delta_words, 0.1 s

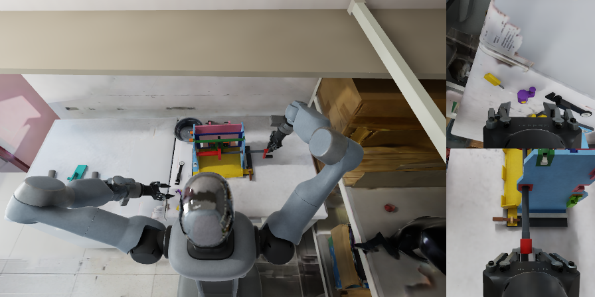R 227 1004 669, -26 97 0, -4 -2 100, 22. L -278 1122 494, 67 69 28, -48 11 87, 61. Camera 1177, -1 83 56, 100 1 0

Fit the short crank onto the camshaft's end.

R left 3 up 1 away 1 tipaway 0 close 22 L right 0 open 1
